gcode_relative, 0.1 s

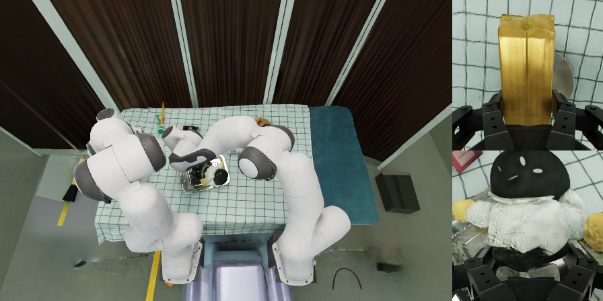R 349 151 27, -20 -46 -86, -91 41 0, 78. L 411 505 114, 0 0 -100, -100 -6 0, 49. Camera -156 26 1208, 47 2 -88, 1 -100 -2

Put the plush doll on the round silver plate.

T1 G91 G1 X0.2 Y0.0 Z12.9 A0.0 B0.0 C0.0 S37.9
T2 G91 G1 X0.0 Y0.0 Z0.0 A0.0 B0.0 C0.0 S49.1
